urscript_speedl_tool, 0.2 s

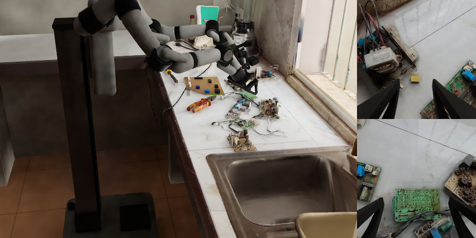R 301 766 1795, 52 79 33, 54 0 -84, 89. L 321 754 2006, 61 74 -28, -43 1 -90, 46. Base. Camera 814, 0 45 89, 100 0 0

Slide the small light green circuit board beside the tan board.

speedl(in_tool([-0.014, 0.007, 0.048, 0.00, -0.44, -0.03]), a=5) # right
rq_move(0) # right
speedl(in_tool([0.000, 0.000, 0.000, 0.00, 0.00, 0.00]), a=5) # left
rq_move(125) # left
set_base([0.000, 0.000, 0.00])
